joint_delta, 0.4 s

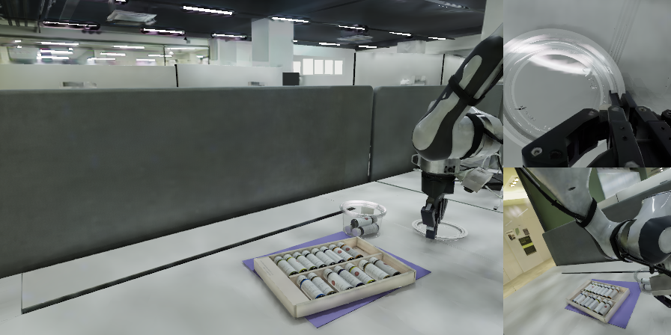R joints -39 49 7 -102 -9 151 -37, 543 -339 20, 0 0 -100, -18 98 0, 3. Camera 150 503 393, 80 -55 -23, -57 -82 -2

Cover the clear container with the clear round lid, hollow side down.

R494485506490501494499497
